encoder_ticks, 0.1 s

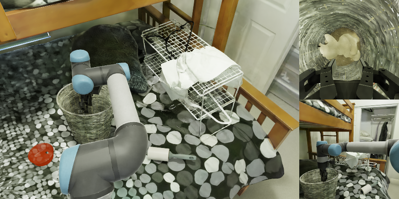R joints -145 -40 45 -92 -86 112, 568 583 229, -10 2 -99, -97 -23 10, 46. Camera -29 44 1106, 63 23 -74, 34 -94 0
397,1598,2566,1006,1075,3318,46

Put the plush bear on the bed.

408,1725,2466,1128,1072,3288,46
